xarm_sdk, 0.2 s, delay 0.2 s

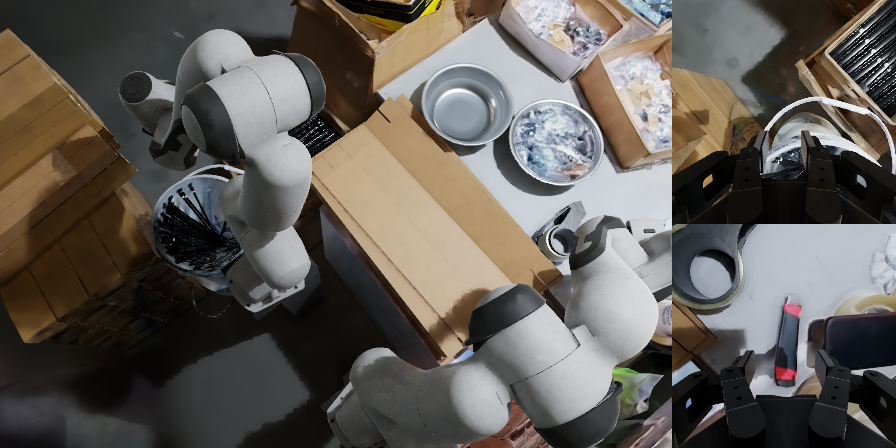R 613 -324 132, 17 -7 -98, 78 -60 17, 54. L -24 645 81, 2 15 -99, 75 -65 -8, 30. Camera -32 -59 1249, 16 21 -96, 79 -62 0
right.set_servo_cartesian([613.4, -324.0, 132.2, 170.1, -2.8, 52.7])
right.set_gripper_position(538)
left.set_servo_cartesian([-24.3, 645.0, 81.4, -175.1, -7.0, 48.4])
left.set_gripper_position(302)

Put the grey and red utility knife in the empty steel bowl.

right.set_servo_cartesian([613.2, -324.0, 132.4, 170.1, -2.7, 52.7])
left.set_servo_cartesian([77.6, 613.3, 12.8, -172.1, 3.6, 22.6])
left.set_gripper_position(303)
